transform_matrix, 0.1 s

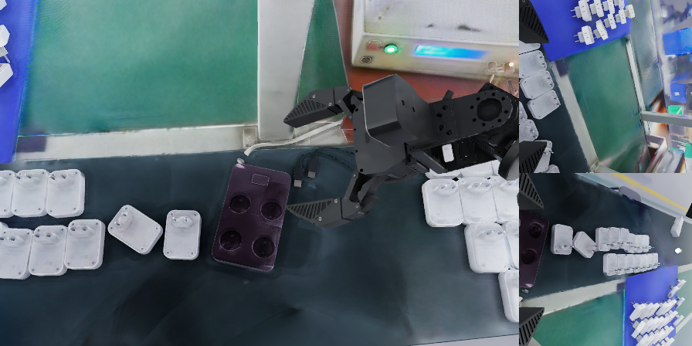R 353 -30 239, 5 76 -65, 100 -1 6, 108. L 271 447 268, 76 -32 -57, -39 -92 0, 108. Camera 168 3 757, 32 -1 -95, -3 -100 0
right matrix: -0.035 0.998 0.047 0.353 0.648 -0.013 0.762 -0.030 0.761 0.057 -0.646 0.239; gripper: 0.108
left matrix: 0.521 -0.395 0.757 0.271 -0.226 -0.919 -0.324 0.447 0.823 -0.002 -0.568 0.268; gripper: 0.108

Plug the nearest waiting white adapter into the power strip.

right matrix: -0.022 1.000 0.012 0.344 0.686 0.006 0.727 -0.029 0.727 0.024 -0.686 0.217
